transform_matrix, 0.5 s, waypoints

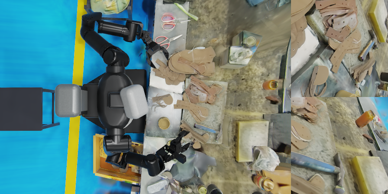R 460 -243 194, 76 38 -52, 9 -86 -50, 92. L 277 241 190, 49 -70 -53, -82 -57 0, 92. Camera 158 -13 2000, 0 2 -100, 100 -1 0
right matrix: 0.641 0.089 0.762 0.460 -0.333 -0.863 0.380 -0.243 0.691 -0.498 -0.524 0.194; gripper: 0.092
left matrix: 0.302 -0.819 0.488 0.277 -0.432 -0.574 -0.695 0.241 0.850 -0.001 -0.527 0.190; gripper: 0.092

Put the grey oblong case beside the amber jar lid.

right matrix: 0.701 0.012 0.713 0.390 -0.225 -0.945 0.238 -0.402 0.676 -0.328 -0.660 0.112
left matrix: 0.302 -0.818 0.489 0.277 -0.432 -0.575 -0.695 0.242 0.850 -0.001 -0.527 0.190
